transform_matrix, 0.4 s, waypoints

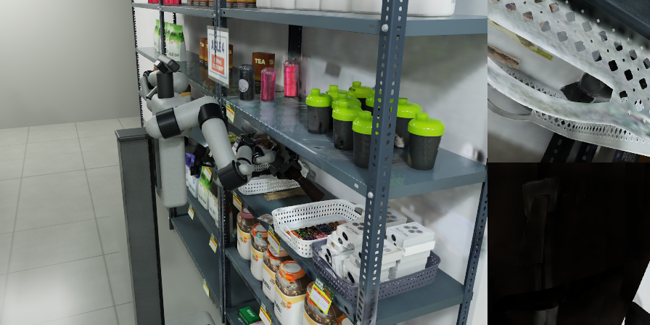R 464 -120 145, 79 2 -62, 60 -26 76, 52. L 237 172 116, 78 -3 -63, -30 86 -41, 89. Camera -354 -1634 815, 35 87 -34, 93 -37 0
right matrix: 0.145 0.600 0.786 0.464 0.966 -0.259 0.019 -0.120 0.215 0.757 -0.617 0.145; gripper: 0.052
left matrix: -0.558 -0.295 0.775 0.237 -0.501 0.865 -0.031 0.172 -0.661 -0.406 -0.631 0.116; gripper: 0.089

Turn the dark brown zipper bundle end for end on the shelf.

right matrix: 0.335 0.451 0.827 0.482 0.852 -0.521 -0.061 -0.113 0.403 0.725 -0.558 0.143; gripper: 0.011
